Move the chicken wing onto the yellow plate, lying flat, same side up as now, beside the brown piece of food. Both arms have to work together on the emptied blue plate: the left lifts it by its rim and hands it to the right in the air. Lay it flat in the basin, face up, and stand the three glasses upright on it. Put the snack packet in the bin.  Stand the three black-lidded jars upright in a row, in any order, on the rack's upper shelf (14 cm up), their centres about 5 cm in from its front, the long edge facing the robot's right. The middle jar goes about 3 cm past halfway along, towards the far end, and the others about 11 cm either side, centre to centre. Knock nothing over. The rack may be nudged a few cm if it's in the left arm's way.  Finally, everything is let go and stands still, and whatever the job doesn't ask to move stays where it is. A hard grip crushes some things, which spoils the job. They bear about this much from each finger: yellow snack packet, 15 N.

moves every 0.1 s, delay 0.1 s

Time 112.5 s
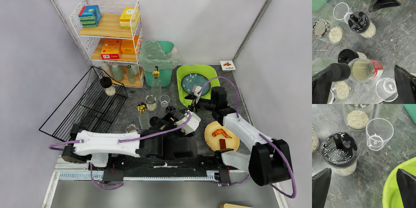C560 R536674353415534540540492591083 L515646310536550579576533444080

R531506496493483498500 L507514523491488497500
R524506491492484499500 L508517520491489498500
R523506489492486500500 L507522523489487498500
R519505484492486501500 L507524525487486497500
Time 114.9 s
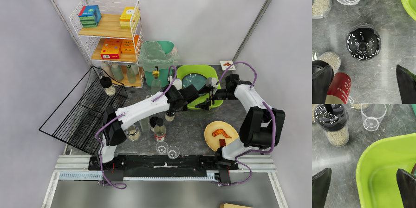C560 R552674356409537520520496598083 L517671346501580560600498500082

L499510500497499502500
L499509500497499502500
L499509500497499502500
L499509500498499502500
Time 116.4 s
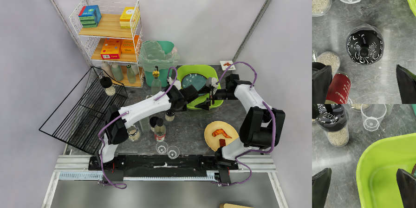C560 R552673356409537520520497598083 L516676347498582557600500503082

L503533510
L506523508502502498500
L506519507502503498500
L505518506502503499500
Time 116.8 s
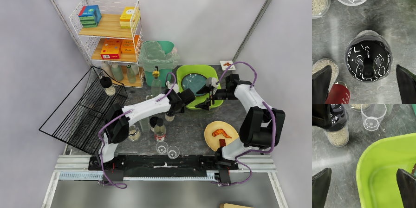C560 R552673356409537520520497598083 L515685349497582557600500505082

L503520505501503500500
L502519504
L502517504500503501500
L501517503500503501500
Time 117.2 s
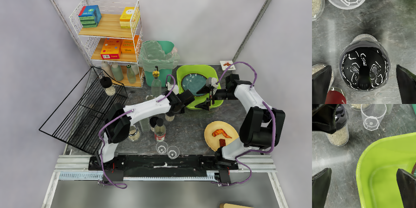C560 R552674356409537520520497598083 L516689350498582558600498505082

L500517503500503501500
L499517502500503502500
L499515502500503502500
L500512501500503501500
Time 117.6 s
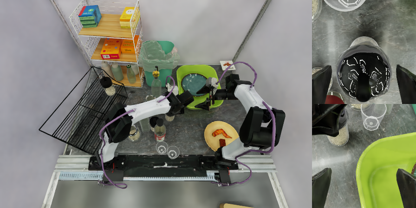C560 R552674356409537520520497598083 L516691351499582557600498505082

L499511500500503502500
L498509500500503502500
L499507500500503502500
L498508500
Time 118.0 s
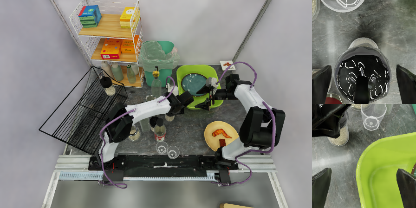C560 R552674356409537520520497598083 L517692351499582558600498505082

L498508500
L498507500
L499504500
hold
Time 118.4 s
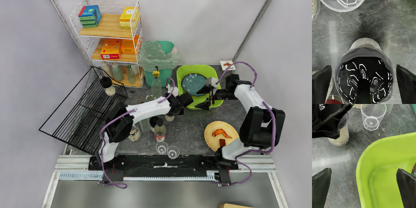C560 R552674356409537520520497598083 L516694351499582557600500503082

hold
hold
hold
L500500499500499500460
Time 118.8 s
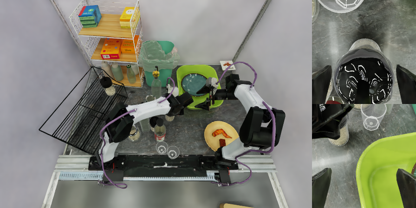C560 R552674356409537520520497598083 L516694351499582558600500502082

L500500500500499500460
L500500500500499500460
L499500499500499500460
L500500499500499500460
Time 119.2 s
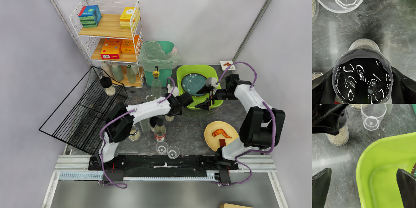C560 R552674356409537520520497598083 L516694351499582558600499502061

L499500499500499500460
L500485501501499499490
L501471502
L499449504502499498490
L499428507504499496490
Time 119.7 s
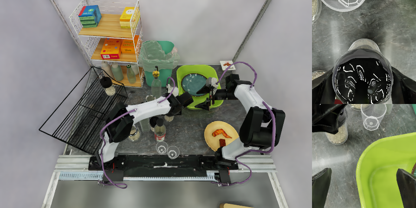C560 R552674356409537520520497598083 L516692351498582557600502502061

L487418512504499495490
L471418515504498497490
L452424516503499499490
L459438510
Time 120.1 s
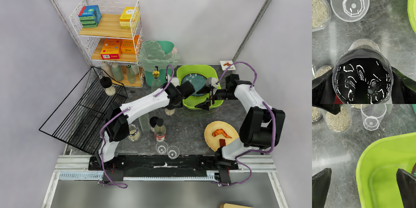C560 R552674356409537520520497598083 L514677355498582558600499504061

L456434509504501497490
L461438507504502496490
L461441507504503495490
L457443508505502495490
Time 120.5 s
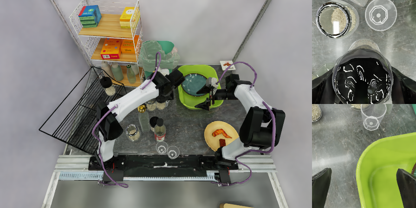C560 R552674356409537520520497598083 L501667360495582556600502507061

L468451505505503495490
L468454502505503496490
L467457501505503496490
L461457501505503496490
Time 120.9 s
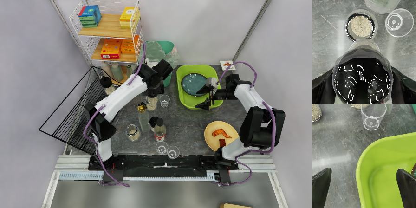C560 R552674356409537520520497598083 L489659362494583555600502508061

L467459501505502495490
L463462499505502496490
L462467495504503497490
L458470495504503497490
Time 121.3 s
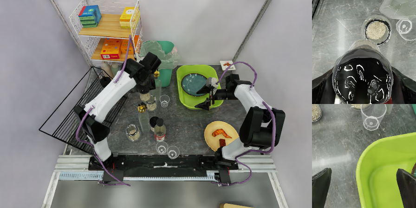C560 R552674356409537520520497598083 L478653364495583556600500510061

L466473495504503497490
L465472494505503497490
L465473493505504498490
L460475491505504498490
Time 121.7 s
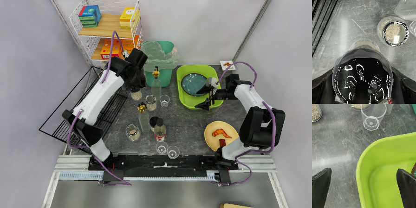C560 R552674356409537520520497598083 L467650364494583555599500511061

L468475493506503498490
L466475492507503498490
L467476491507503497490
L461479491506503497490
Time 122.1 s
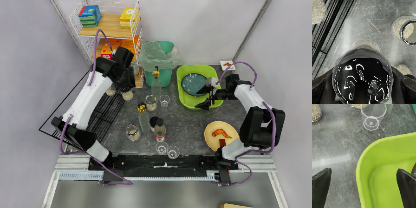C560 R552674356409537520520497598083 L454647362493584554599501511061

L468479495507503497490
L469479494508503498490
L470481493508505498490
L465483492508504498490
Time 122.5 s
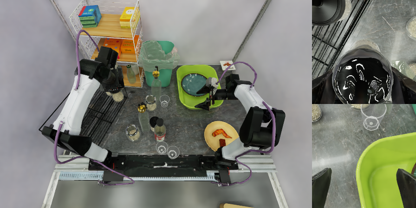C560 R552674356409537520520497598083 L443646360492584553599500514061

L471481496509503498490
L472481497510504499490
L472483498510505499490
L467486497509505499490
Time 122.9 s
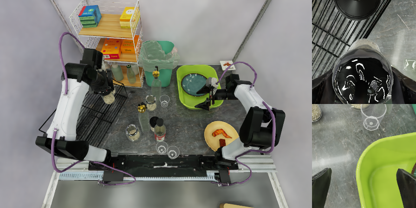C560 R552674356409537520520497598083 L432645356491585553599500516061

L461488496509503500490
L463489497510504500490
L474494499511506500490
L482497502511506500490
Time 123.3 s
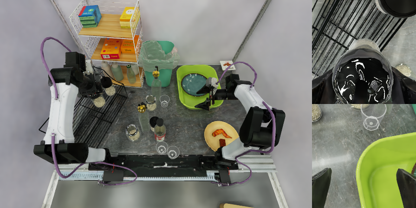C560 R552674356409537520520497598083 L416648352489586551598500520061

L495501507511507501490
L503504510512507501490
L506506512512506501490
L505503512513505501490
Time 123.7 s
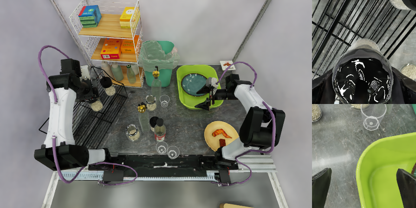C560 R552674356409537520520497598083 L414656350491587549598500518061

L505498514514504501490
L505493515514504501490
L505492514513504501490
L505495512510504500490
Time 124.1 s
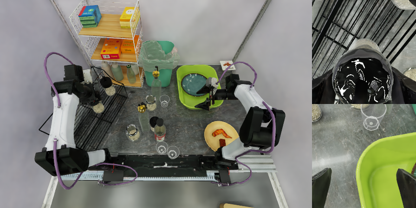C560 R552674356409537520520497598083 L414659350491585552598500518061

L506496511508504500490
L506497508506504500490
L506499505504504499490
L506501503502504499490
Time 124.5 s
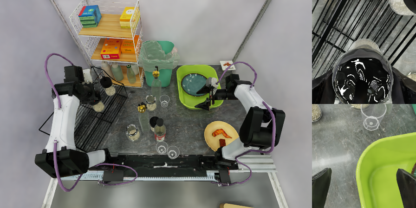C560 R552674356409537520520497598083 L414659352490583555598500518061

L507502501501504499490
L507502501501504499490
L507502501501504499490
L507502501501504499490
L507502501501504499490
L506502501501504499490
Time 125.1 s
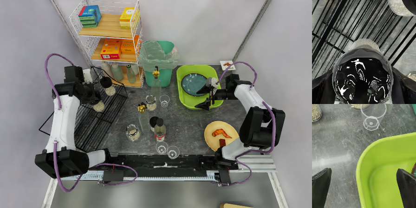C560 R552674356409537520520497598083 L414659352490582556599500517061

L506502500500503499490
L505502500
L504502500
L503502499
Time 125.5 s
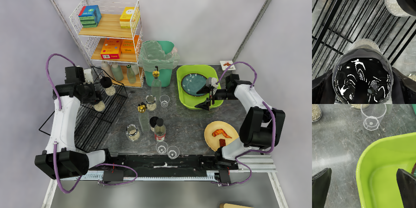C560 R552674356409537520520497598083 L415659352491581557599500515061

L502502499
L502502499
L502502499
R490500495500496500460 L501495503503500499490
R479499490500492500460 L500488507506500500490
R468498484499488500460 L500488507506500500523
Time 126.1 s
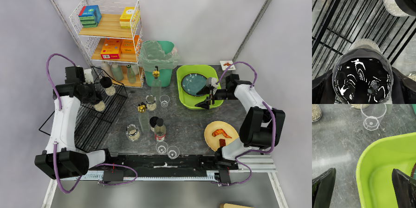C560 R552674356409537519519497598058 L415659352492581557599500515061

R459498480499485500483 L500488507506500500523
R459497480499485500488 L499488507506500500522
R460497479498485499500 L497482503506498501500
R460496479497485499500 L496476499506498502500
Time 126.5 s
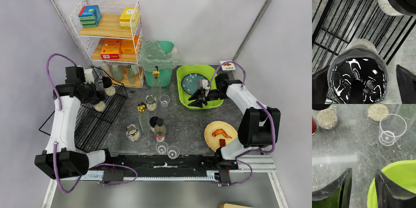C560 R540673351407537505504496600028 L417659353495581558599497513082

R459497478496485499500 L496470495506497502500
R472501483495490499500 L495470496506497502500
R472504483494490498500 L495467494507497503500
R470505483493489498500 L495469492507497503500
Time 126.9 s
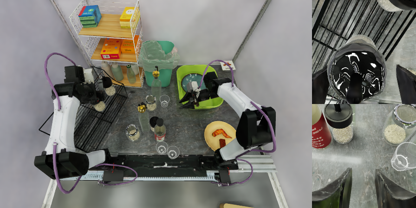C560 R527670345408537490487495599028 L417657351495582557599497512082

R462505482493487498500 L495469488507497503500
R470508484493489497500 L495470492508496503500
R471509484492490497500 L497475485508495503500
R470508485493489497500 L500480479508494502500
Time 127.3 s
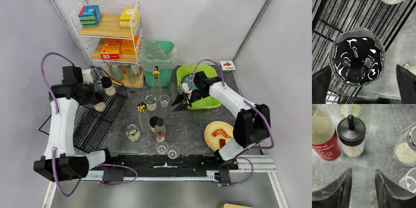C560 R517669340410537478474495597028 L418655348496582557599497512082

R469507484494489497500 L500484476507493502500
R466508481493487496500 L511488475506492502500
R470509481493489496500 L522490479504492501500
R478509488493492496500 L520492487503492501500
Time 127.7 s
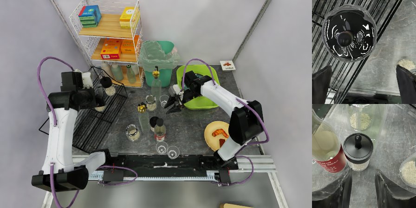C560 R507668336413537467463496593028 L423652341497580560599496511082

R485510489494494496500 L520491496503490501500
R490510492494496495500 L519491505504487501500
R490510493494496496500 L527490510504487501500
R492510493494497496500 L518488512505488501500
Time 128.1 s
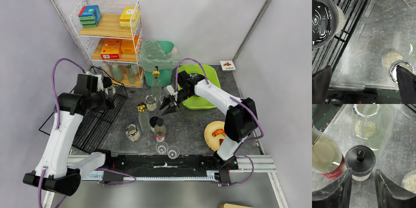C560 R502668334416537461457497590028 L435653338499581558600495508082

R495512494494498496500 L512485522507487501500
R499512496495499496500 L508481531509487501500
R500511497495499496500 L511480537510489501500
R500511497495499496500 L509481532510491500500
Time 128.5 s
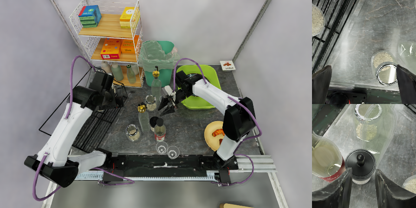C560 R500668334417537459455498589028 L443655342497583555599497511082

R499511497495499496500 L504480532511492500500
R499510497496500497500 L500477531512492499500
R500506497498500498500 L500475533513493499500
R501502498 L500477532512493500500
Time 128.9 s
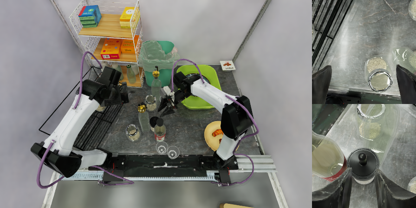C560 R500670333418537457454503589028 L447656348496584554599497512082

R501502499 L498479529511494500500
L496477525511493500500
L495477523511494500500
L495477523512494500500
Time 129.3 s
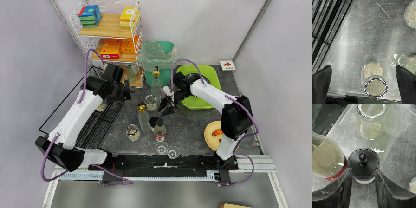C560 R500670333418538457455503589028 L449657351496584554599497512082

L495478524512494500500
L495478525511494500500
L494478524511494500500
R500498501 L493477522511494500500
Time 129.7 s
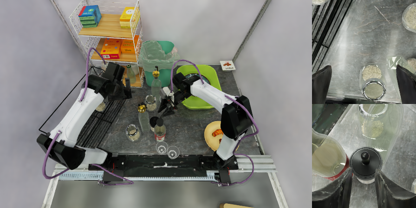C560 R500671332418538456455505589028 L450657354496583555599497512082

R500498501 L492478518511494500500
R500498501 L492477516511494500500
R500498500 L492477516510494501500
R500498500 L492477516510494501500
R500498500 L491478515510494501500
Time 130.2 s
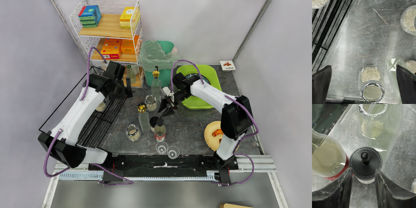C560 R500671332418538457455504589028 L450656355496583556599496512082

L491482512509494501500
L492489508506495500500
L495492504504497500500
L498494502503498499500
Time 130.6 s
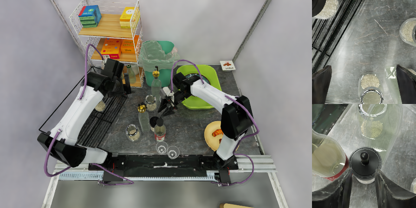C560 R500671332418538457455504589028 L448652358493579561599496516082

L500496500
L501498499
L501498498
L501499498
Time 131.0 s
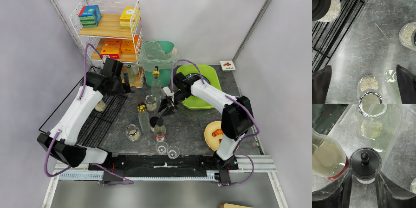C560 R500671332418538457455504589028 L448651359492578562598496517082

hold
hold
L501502499
L501502499
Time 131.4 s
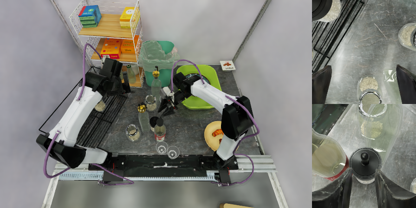C560 R500671332418538457455504589028 L448651359493577563598495517082

L501502499
L501502499
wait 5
R492508497500498500500
R485514495500496500500
R484515494499496500500
R485519495499497499500
R488523498497500498500
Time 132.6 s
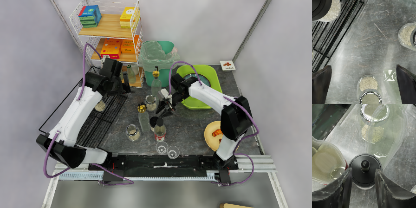C560 R497672330419537455451501587028 L448651359493577563598495517082

R490524498497501498500
R490522499497501498500
R490518501
R491515502
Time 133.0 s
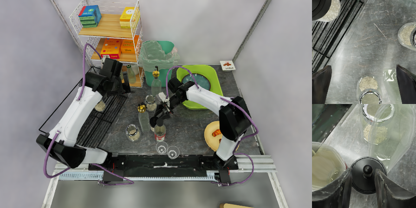C560 R495676328419537454451502587028 L448651359493577563598495517082

R492515502
R493517500
R493516500
R494514501
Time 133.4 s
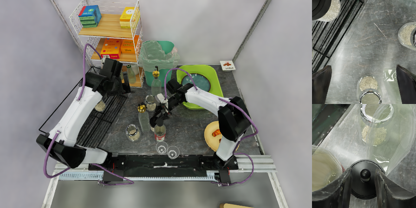C560 R493679328419537454451502587028 L448651359493578563598495517082

R495511502
R497510503
R498510502
R498510501498500498500
